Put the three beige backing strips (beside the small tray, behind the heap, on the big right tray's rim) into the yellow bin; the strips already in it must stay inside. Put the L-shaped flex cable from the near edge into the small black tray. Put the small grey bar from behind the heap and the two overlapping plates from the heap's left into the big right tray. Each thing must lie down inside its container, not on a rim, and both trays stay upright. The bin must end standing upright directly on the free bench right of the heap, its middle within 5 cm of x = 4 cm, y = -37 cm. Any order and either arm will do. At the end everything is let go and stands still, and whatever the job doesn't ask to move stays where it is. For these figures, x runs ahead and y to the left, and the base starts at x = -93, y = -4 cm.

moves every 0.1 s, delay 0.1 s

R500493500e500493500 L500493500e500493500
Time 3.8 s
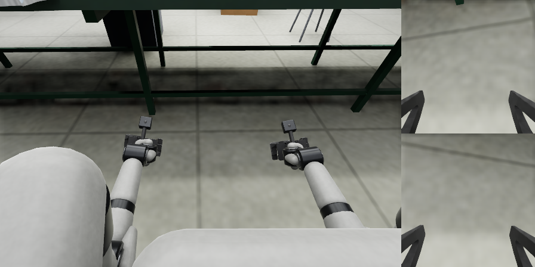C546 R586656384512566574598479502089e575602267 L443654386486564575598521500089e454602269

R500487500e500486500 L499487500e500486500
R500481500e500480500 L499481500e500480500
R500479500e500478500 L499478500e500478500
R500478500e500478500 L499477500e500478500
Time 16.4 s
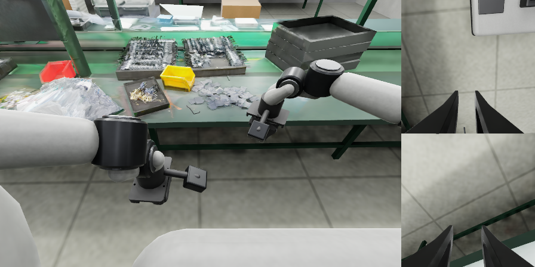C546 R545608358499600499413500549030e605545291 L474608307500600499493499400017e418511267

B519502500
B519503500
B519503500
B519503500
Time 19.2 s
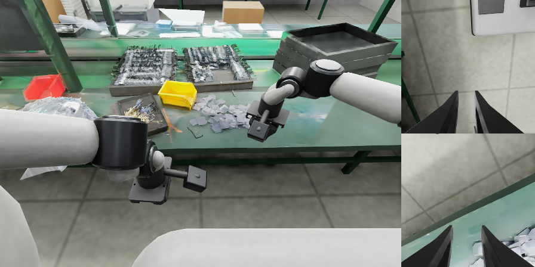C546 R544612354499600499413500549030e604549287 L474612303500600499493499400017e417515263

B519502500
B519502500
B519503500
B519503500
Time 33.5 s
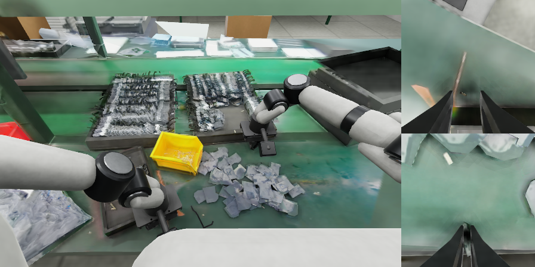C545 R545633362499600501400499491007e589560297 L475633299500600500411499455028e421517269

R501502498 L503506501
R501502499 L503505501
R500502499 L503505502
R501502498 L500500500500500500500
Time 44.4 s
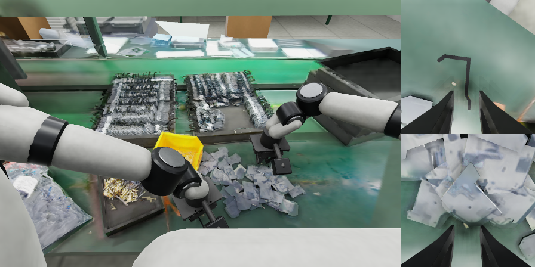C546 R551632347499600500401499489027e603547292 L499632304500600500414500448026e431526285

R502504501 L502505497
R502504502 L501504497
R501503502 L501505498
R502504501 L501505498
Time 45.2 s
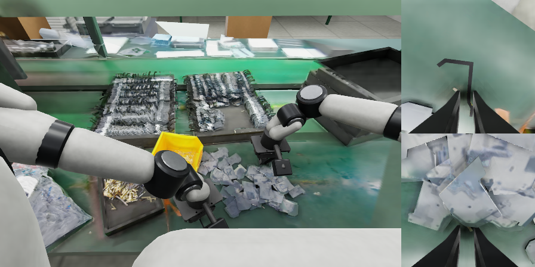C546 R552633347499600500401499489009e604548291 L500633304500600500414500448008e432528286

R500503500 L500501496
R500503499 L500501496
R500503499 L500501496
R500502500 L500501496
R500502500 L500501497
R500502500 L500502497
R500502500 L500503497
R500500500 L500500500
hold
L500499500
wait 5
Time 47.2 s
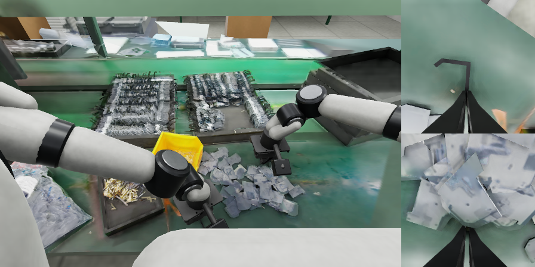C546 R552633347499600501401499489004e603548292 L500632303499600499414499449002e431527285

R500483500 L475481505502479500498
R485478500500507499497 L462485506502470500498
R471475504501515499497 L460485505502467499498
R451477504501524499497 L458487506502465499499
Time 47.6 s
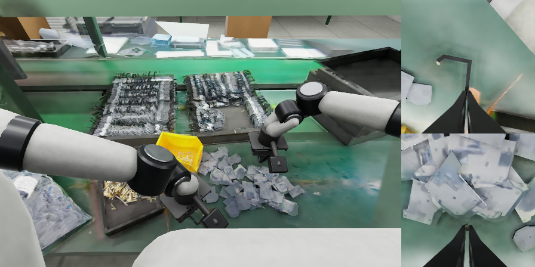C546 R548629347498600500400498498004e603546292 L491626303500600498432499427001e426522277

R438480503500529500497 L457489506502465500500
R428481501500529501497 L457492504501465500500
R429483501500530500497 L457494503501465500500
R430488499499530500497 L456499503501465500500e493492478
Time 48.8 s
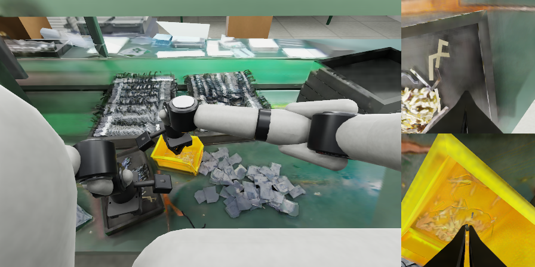C546 R482626350499600500455499589004e559558308 L458629305501600498525498403000e417520261

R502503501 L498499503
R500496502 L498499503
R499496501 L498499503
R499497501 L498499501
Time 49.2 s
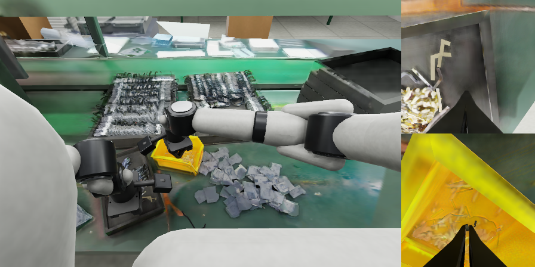C546 R483629349500600499457501590004e557558308 L458629305501600499525499403000e417521261

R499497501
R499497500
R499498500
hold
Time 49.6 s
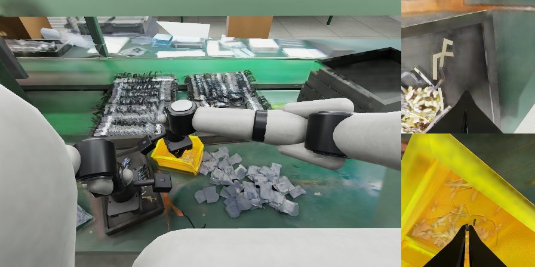C546 R483629350500600499457501590004e557558308 L458629306501600500525500403000e417520261

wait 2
R499499500500499500515 L506493499500505500527
R499499500500499500515 L511486498500510500527
R500488500500500500513 L523484496499520500521
R501476500 L531487498500528500500
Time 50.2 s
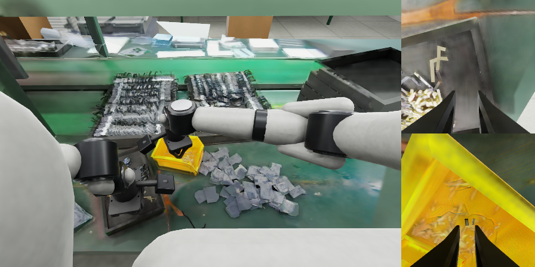C546 R483628350500600500456500590017e558556308 L460626305500600500516500401024e418519261

R511462505501493499500 L537492496500532500500
R525459510501486498500e527460505 L540495496500533499500
R544471519502478497500e540460500 L539498495499533500500
R553481527505473497500 L539499495499533500500e517493526
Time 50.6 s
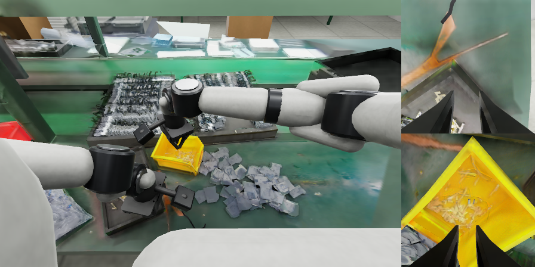C546 R485613350499600500442499582018e564547309 L473624303500600500474500403026e420517264

R557493527504471497500 L538502495500533500500e519494529
R557498525503471497500 L535503498501533501500
R555499526504470497508 L530505498500529501500
R557500528505471497508e520485493 L526508495499525501500
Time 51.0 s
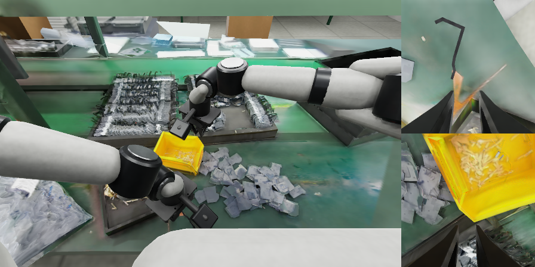C546 R500610357499600504415497553018e577540307 L486624302501600501439501421026e426516273

R557504527504471496505e513489495 L516510496499517501500
R555504526504471496500 L510510496499511501500
R547508522504475497500 L503507497499506501500
R541514517502479497500 L501504496499503501500
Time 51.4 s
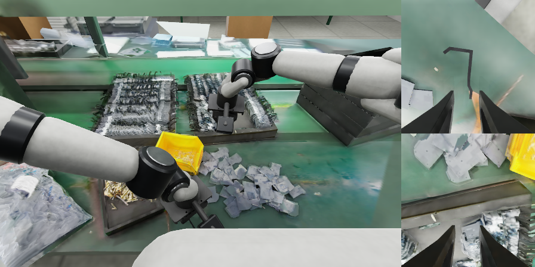C546 R519610367498599510401497510025e582536306 L494627302501600501422501438026e430518281

R526518509501488498500 L499501498
R514523502499496499500 L499501498
R501516496 L499501498
R502509498 L499501498
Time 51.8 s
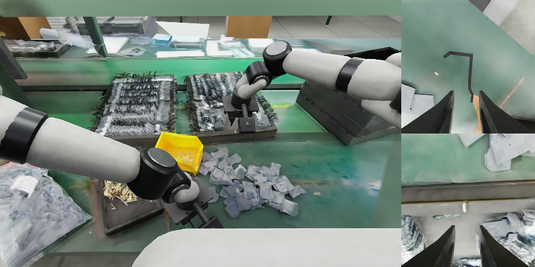C546 R530615373497599513400498491025e582538306 L494628301501600500420501439026e431518281

R504503500 L499501498
R505503501
R505503500
R504503500
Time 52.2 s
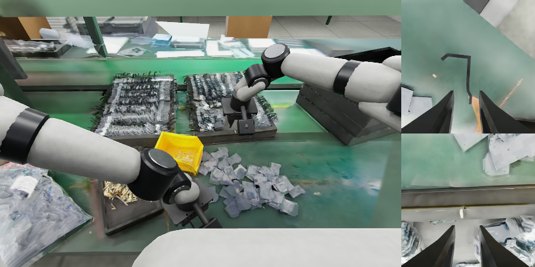C546 R529616373497599512400498491025e582539306 L494628301500600500420500440026e431518282

R504502500
R503502500
R502501500
hold
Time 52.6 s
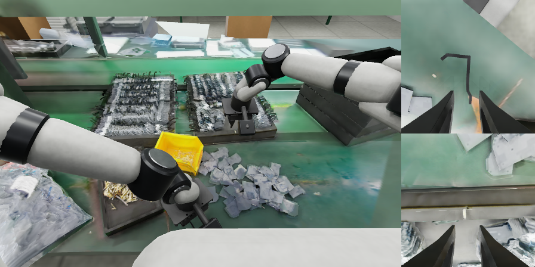C546 R530616373498599512400499491025e582539306 L494628301500600500420500440026e431518282

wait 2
R501501499 L502500497
R502503498 L504502494
R502504497 L505504493
R501504497 L507504491
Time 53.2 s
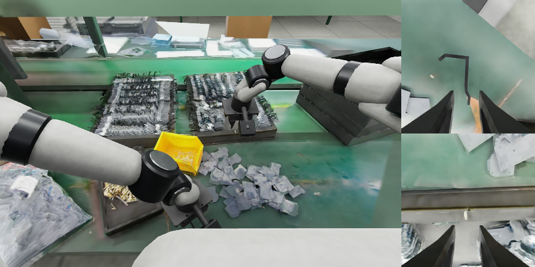C546 R530617372498599512400499491025e582539306 L494629300499600500420499440026e431519282

R500503498 L506504493
R501507499 L504507496
R501510500 L503510498
R500510500 L502510500
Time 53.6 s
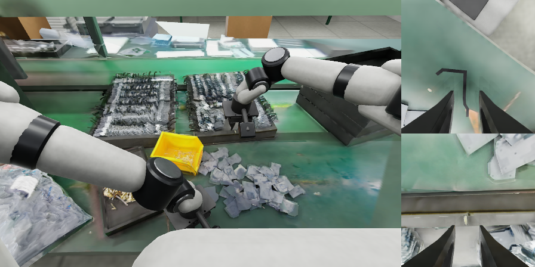C546 R530618372497599512400499490025e582540306 L495631298499600499420499440026e432521284

R500506500 L502507500
R499504500 L503504500
R497503501 L502501501
R497504501 L502500501
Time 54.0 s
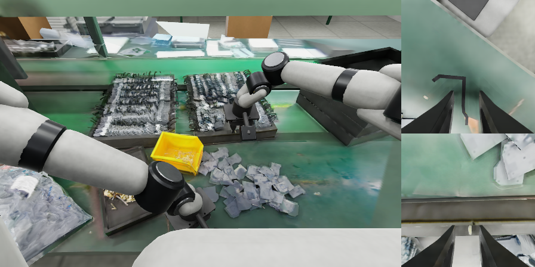C546 R532621372498599512400499490025e582541306 L495633297499600499420498440026e432523285

R497503500 L502499501
R498502499 L502498501
R498503499 L502498501
R498503500 L502499501
R498504500
R498504500 L502499501
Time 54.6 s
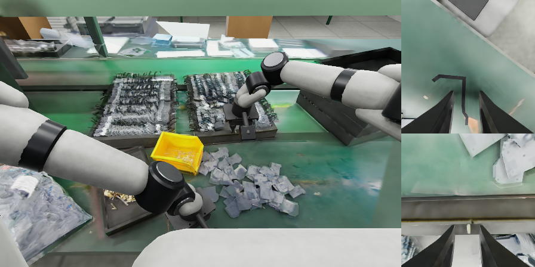C546 R531621372498599512400499490026e582542306 L495633297499600499420498440026e432523285

R499503499 L502499501
R499503499 L502499501
R500500500 L500500500500500500500
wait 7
R500502499 L501501500
R500503500
R500502500500500500475 L500501500500500500474
R500503499500500500475 L500501500500500500474
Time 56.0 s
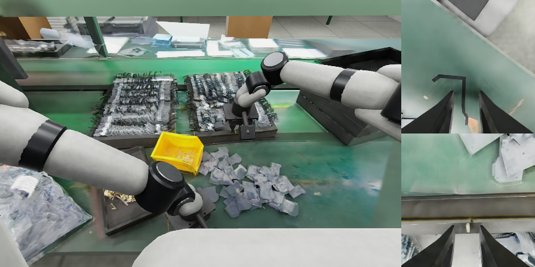C546 R532621373498599513400499491019e582542306 L495633298499600499420499440020e432523285

R498502498500500500488 L500501500500499500486
R499502498
R500503498 L499502499
R500503498 L499502499
R500503498 L499502499
R500503498 L499502499
R500503498 L499502499
R500503498 L499502499
R500503498 L499502499
R500503498 L499502499
R500503498 L499502499
R500503498 L499502499
R500494498 L499491499
R500485498 L499480499
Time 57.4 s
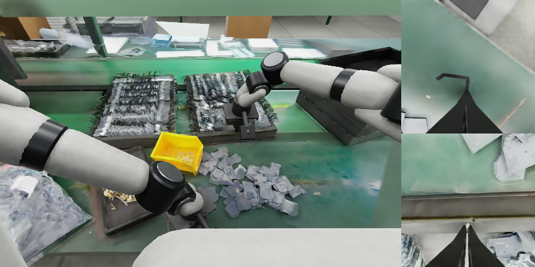C546 R531621373498599513400499491002e581541306 L496633298499600500420499441000e432522285

R486475493499503500499 L501482501500500498527
R477468490499506500499 L499490505501499498527
R457471482498510500499 L499497504500498498521
R446479475497514499499 L500497503
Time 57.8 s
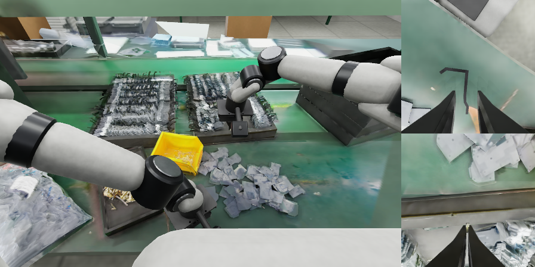C546 R523614369497599510400497498002e581538306 L496629297499600499419499441024e432519283

R441491470495515499499 L501498504
R433496468495513500499 L501498503
R436508469496512500499 L500498503
R438518468495512501499 L501498503
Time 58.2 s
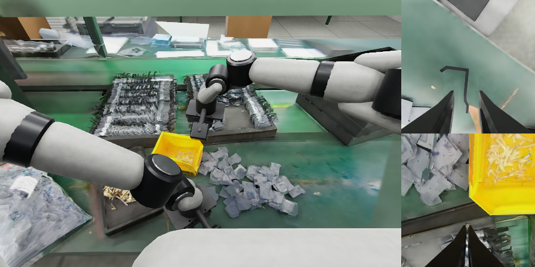C546 R502611359499600506402498520002e575539308 L496629297500600499419499441025e431519283

R453532472495509501499 L501498502
R466538478496506500499
R486532491498504499499
R495523496
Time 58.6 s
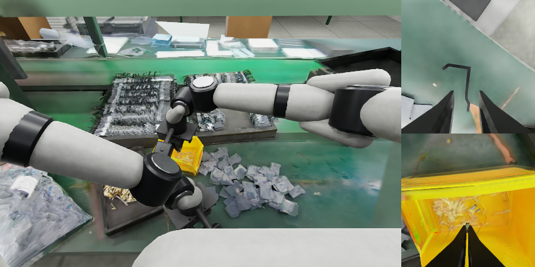C546 R484623349499600500405499531002e564547310 L496628298500600499420500440025e431519282

R498510500
R498503500
R497499499
hold
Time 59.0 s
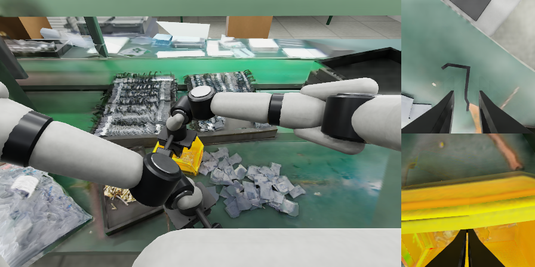C546 R484628349499600499406500533002e562550309 L496628298501600499420500440025e431519282

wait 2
L500502499501501500500
L501507499502502499500
L501511499
L499514497
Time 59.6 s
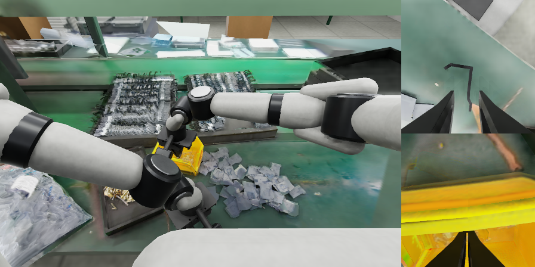C546 R484628349499600499406500533002e562550309 L496628299502600501419502441025e431519282

L500512498
L501508498
L501506498
L501506499
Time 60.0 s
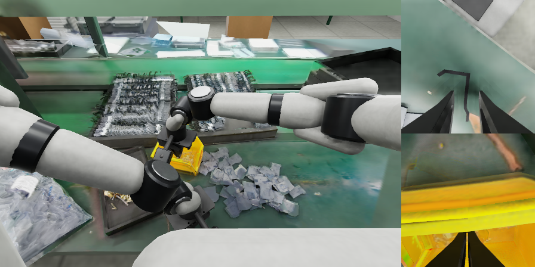C546 R484628349499600499406500533002e562550309 L496633298502600501420502440025e431522284

L501506499
L501506499
L501505499
L501504498
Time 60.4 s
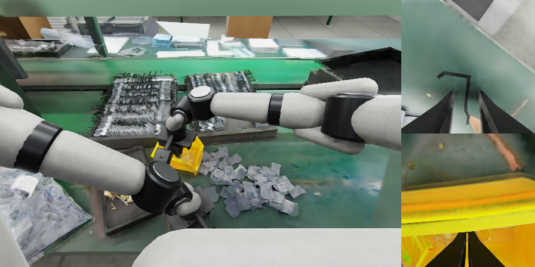C546 R484628349499600499405500533002e562550309 L496633298502600501420502440026e432523284

L500503498
L500503498
L500501498
L500500498
L500500498
L500500500500500500500
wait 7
L500500500500500501482
L500500500499500501482
L500502500499500501491
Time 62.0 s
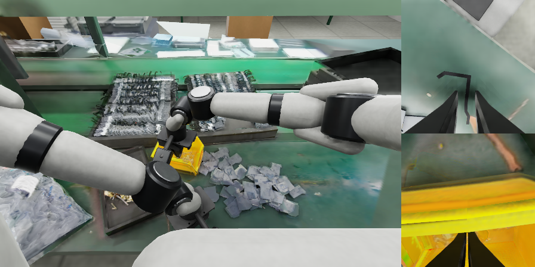C546 R484628349499600499406500533002e562550309 L496633298502600501420502440012e432523284

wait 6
L500504499
L500504499
L500504499
L500502499
L499501499
L499500499
L500500500
hold
hold
hold
hold
hold
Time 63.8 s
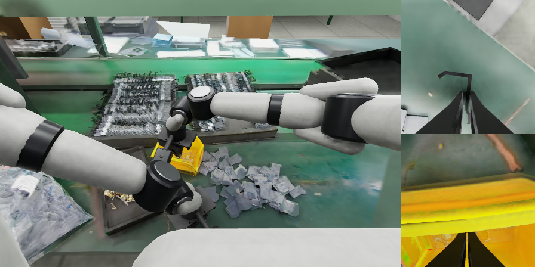C546 R484628349499600499406500533002e562550309 L496633299502600501420502440007e432523284

hold
hold
L500500499501500500500
L500502500
L500503500
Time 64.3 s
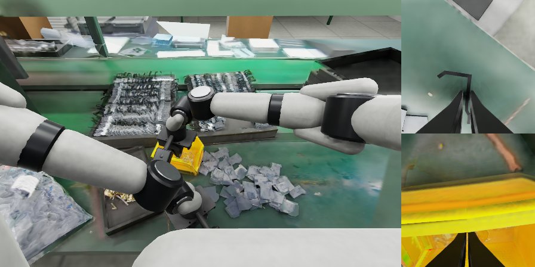C546 R484628349499600499406500533002e562550309 L496634299501600501420501440007e432523285

L500503498
L500502498501501500495
L500500498501501500495
L501499499
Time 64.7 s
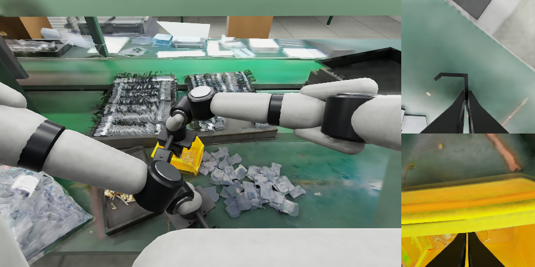C546 R484628349499600499406500533002e562550309 L496633299500600501420501440002e432523285

hold
hold
hold
hold
L500500499
hold
hold
L500500500500500500500
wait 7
L500494500
L501488500
L498481504500502500527
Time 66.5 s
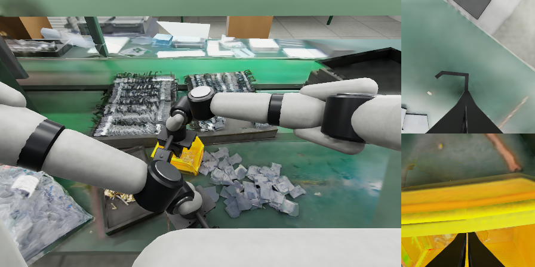C546 R484628349499600499406500533002e562550309 L496632299501600501419501441000e432522284

L494477510500503500527
L491489512500501501519
L493502507
L496507500
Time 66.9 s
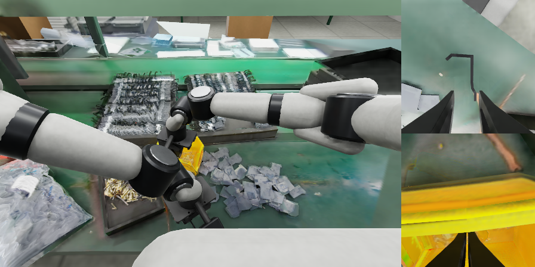C546 R484628349499600499406500533002e562550309 L495627302501600501417501444025e431517282

L498503498
hold
hold
L500503498501499499500
L500507496501497499500
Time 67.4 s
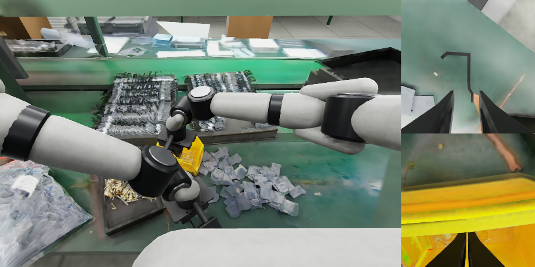C546 R484628349499600499406500533002e562550309 L494628302500600500418500443026e431518282

L499508496
L500509497
L501510500
L500511500
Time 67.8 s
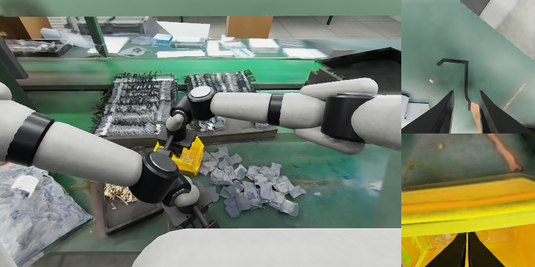C546 R484628349499600499406500533002e562550309 L494631301501600500420500441026e431520283

L500508500
L500505500
L500504500
L500504500
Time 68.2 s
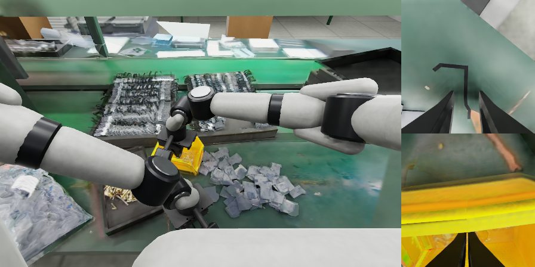C546 R484628349499600499406500533002e562550309 L494633300501600500420500441026e432522284

L500503500
L500501500
L500499500501501500474
L500498500501501499474
L499498500500500500487
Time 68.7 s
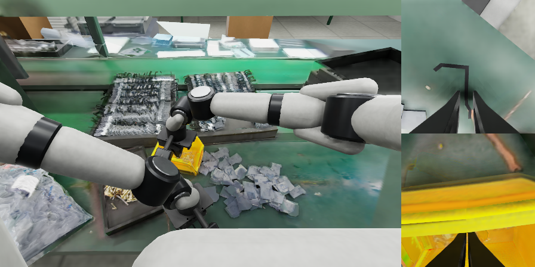C546 R484628349499600499406500533002e562550309 L494633301501600500419500441013e432522284

hold
hold
hold
hold
L500501500
L500503500
L500504499
L500500500
L500500500
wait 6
L500498500500500500506
L500496500
L500491500
L501486499
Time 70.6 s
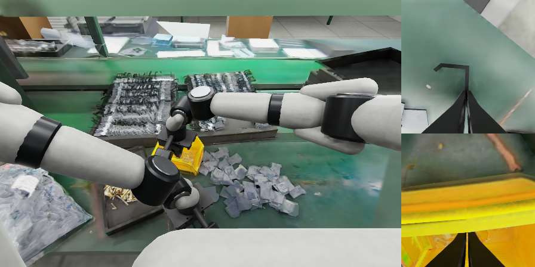C546 R484628349499600499406500533002e562550309 L495633301501600500419501441002e432522284

L499490500
L497496502
L498499500
L498500500
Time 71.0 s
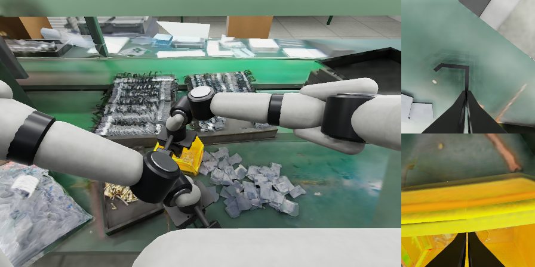C546 R484628349499600499406500533002e562550309 L495630300501600500419501442002e431519283

hold
hold
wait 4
R500499500500500500529 L494492496500494500500
R500499500500500500529 L488484492500489500500
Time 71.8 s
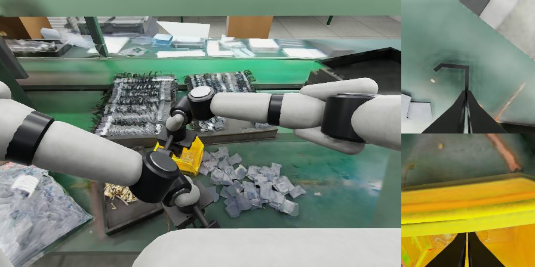C546 R484628349499600499406500533005e562549309 L495630300501600500420501440002e430519281

R508489499500499500521 L475482489500479500500
R515477497500497500500 L465485485500471501500
R530471495500493500509 L461489487500466501500
R545474495500492498509 L463490491501466500500
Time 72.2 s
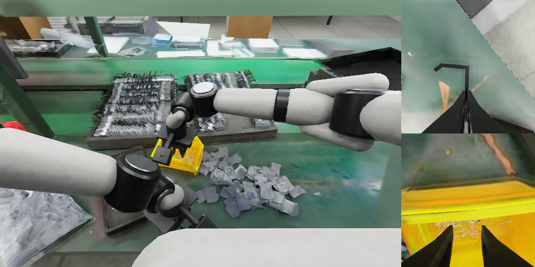C546 R485622347497600500404498528031e566547309 L485623295500600499442499418002e425514270

R541488497500494498505 L463494500501467500500
R529500499500497498500 L464497506501467500500
R513504498 L464501517501467500500
R502502497 L463506520500467500500
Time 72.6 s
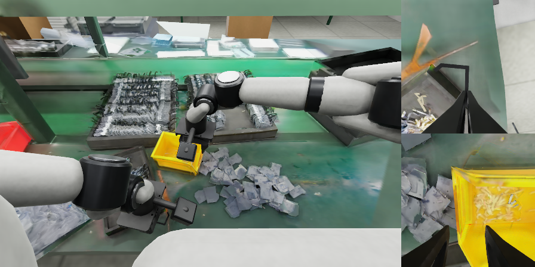C546 R498618347500600500403500523037e576541307 L472621295500600500479500402002e420513258

R499499498 L467513523500472501500
Re500494500 L472519521499477501500
L485521512499487500500e501511516
L494519506500495500500e502509514
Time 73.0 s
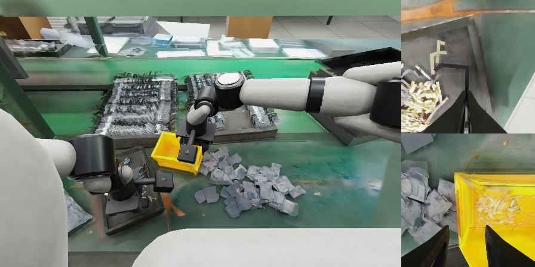C546 R498619346500600500402500521037e576541307 L458625305500600499523499403002e418517259

L504511501
L505503505
L502501503
L503501503
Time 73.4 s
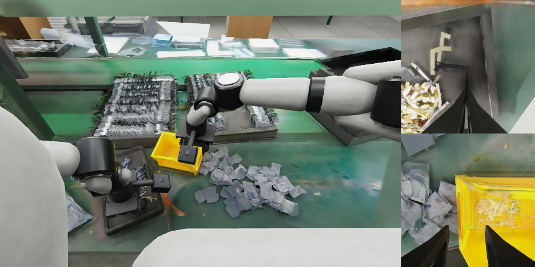C546 R498619345500600499402500521037e576540307 L457629305500600498526498403002e418518261

L503501503
L503501503
L503500502
hold
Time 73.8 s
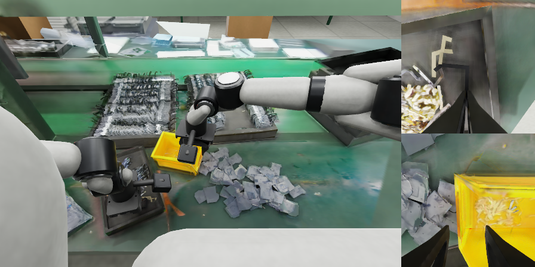C546 R498619346500600500402500521037e576540307 L457629305500600499525499403002e418519262

hold
hold
R504512502
R508523502500499500500
R508527502
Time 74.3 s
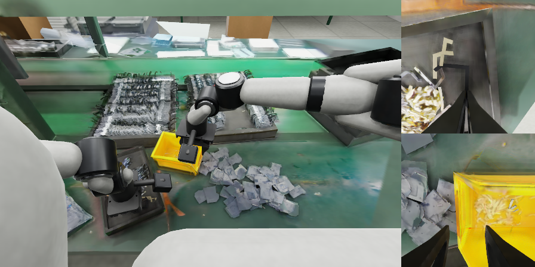C546 R499620347499600500402499521037e576541307 L457629305500600499525499403002e418519262

R504528497
R500516499500500500463
R497506498501499500463
R497502498501499500477
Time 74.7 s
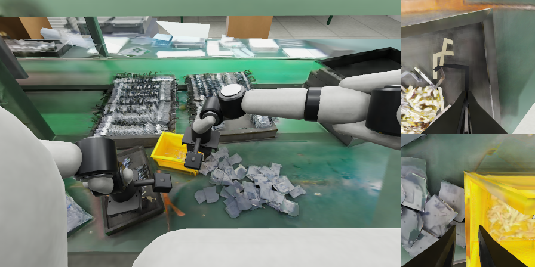C546 R501628347499600500402499521014e576544307 L457629306500600499525499403002e418519262

R499502499
R499502499
R499502499
R499498499
R499494499
R499489498501500503496
